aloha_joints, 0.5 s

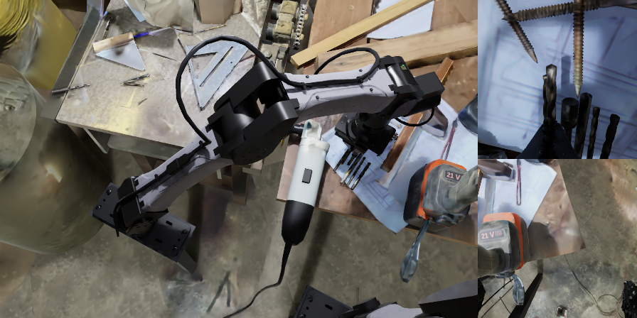R joints -41 90 110 -89 -17 -37, 273 -394 302, 44 2 -90, -1 -100 -2, 94. L joints -44 139 122 -72 -1 -36, 344 -96 34, 2 0 -100, -14 -99 -1, 5. Camera -70 -31 801, 33 17 -93, 46 -89 0
[-0.765, 2.430, 2.128, -1.257, -0.009, -0.628, 0.05, -0.714, 1.579, 1.920, -1.562, -0.303, -0.649, 1.00]

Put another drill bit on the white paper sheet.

[-0.771, 2.436, 2.129, -1.266, -0.002, -0.631, 0.00, -0.714, 1.579, 1.920, -1.562, -0.303, -0.649, 1.00]
